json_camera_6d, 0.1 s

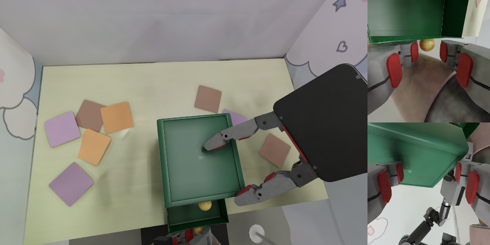R 92 105 382, -66 50 56, 44 86 -25, 106. L 46 327 521, 58 10 81, 80 -26 -54, 47. Camera 629, 12 -27 -95
{"right": {"position": [0.092, 0.105, 0.382], "rotation": [0.605, -0.082, 0.792, 0.442, 0.862, -0.248], "gripper": 0.106}, "left": {"position": [0.046, 0.327, 0.521], "rotation": [-0.152, -0.961, 0.231, 0.799, -0.257, -0.544], "gripper": 0.047}}

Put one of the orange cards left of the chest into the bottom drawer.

{"right": {"position": [0.092, 0.105, 0.382], "rotation": [0.605, -0.082, 0.792, 0.442, 0.862, -0.249], "gripper": 0.106}, "left": {"position": [0.035, 0.327, 0.505], "rotation": [-0.202, -0.956, 0.213, 0.789, -0.287, -0.543], "gripper": 0.038}}
